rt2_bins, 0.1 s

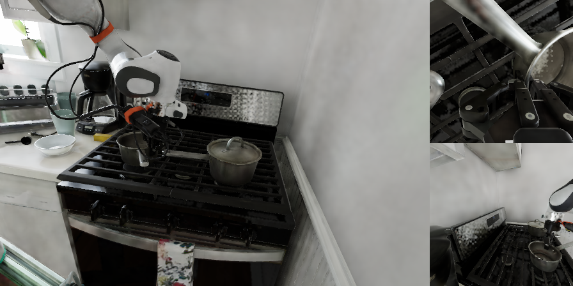R 477 -133 94, 6 24 -97, 18 95 25, 9. Camera -107 -603 480, 85 34 -41, 41 -91 10

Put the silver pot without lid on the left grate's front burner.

0 128 128 128 128 128 128 255
